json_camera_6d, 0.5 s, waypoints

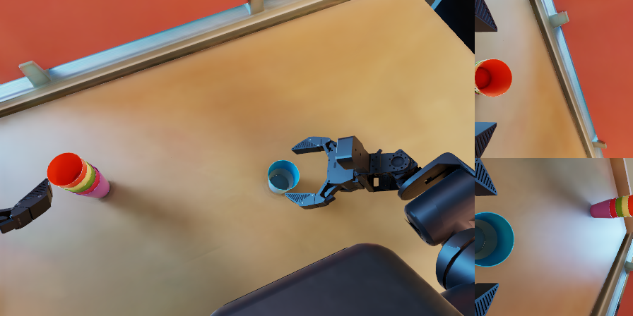R 115 37 699, -75 9 66, 20 -92 35, 108. L -380 33 519, 8 -48 87, 99 10 -4, 108. Camera 766, 0 -36 -93
{"right": {"position": [0.115, 0.037, 0.699], "rotation": [-0.630, -0.394, -0.670, 0.200, -0.915, 0.350], "gripper": 0.108}, "left": {"position": [-0.380, 0.033, 0.519], "rotation": [0.070, -0.872, -0.485, 0.994, 0.103, -0.040], "gripper": 0.108}}

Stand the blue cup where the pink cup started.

{"right": {"position": [0.106, 0.043, 0.722], "rotation": [-0.630, -0.394, -0.670, 0.200, -0.915, 0.350], "gripper": 0.045}, "left": {"position": [-0.381, 0.033, 0.519], "rotation": [0.070, -0.872, -0.484, 0.994, 0.103, -0.041], "gripper": 0.107}}
